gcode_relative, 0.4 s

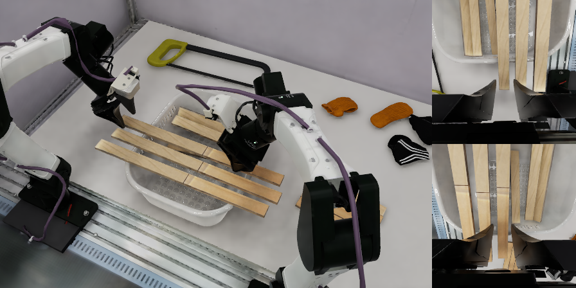R 224 -79 159, 3 59 -81, 100 2 5, 38. L 221 220 161, 8 -66 -74, -100 -1 -10, 42. Camera -300 -279 904, 56 28 -78, 44 -90 0

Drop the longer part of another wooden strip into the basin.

T1 G91 G1 X0.0 Y-0.2 Z-0.2 A0.0 B0.0 C0.0 S37.5
T2 G91 G1 X2.3 Y0.9 Z0.2 A0.0 B0.0 C0.0 S42.7
